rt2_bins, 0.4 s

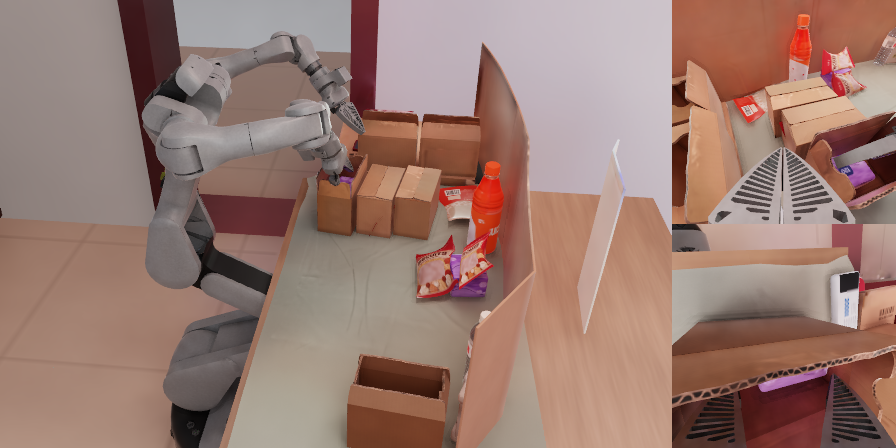R 356 314 121, 26 35 -90, 16 91 39, 118. L 392 484 236, 64 -35 -68, -47 -88 0, 0. Camera 510 -1555 1256, -8 82 -56, 100 10 0

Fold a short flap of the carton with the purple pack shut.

0 125 126 182 128 129 128 99 128 128 128 128 128 128 255
